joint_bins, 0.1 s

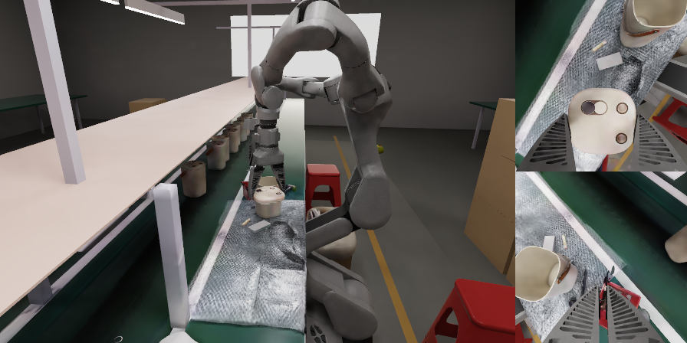R joints -2 -77 -59 -131 108 -79 -14, 409 -177 193, 19 29 -94, 77 -64 -5, 11. L joints -83 47 153 -139 -121 58 7, 294 214 215, 0 0 -100, -85 -53 0, 114. Camera 189 1217 665, 13 -93 -34, -99 -14 0

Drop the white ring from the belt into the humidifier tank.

135 132 122 129 138 129 117 18 128 128 128 128 128 128 128 233
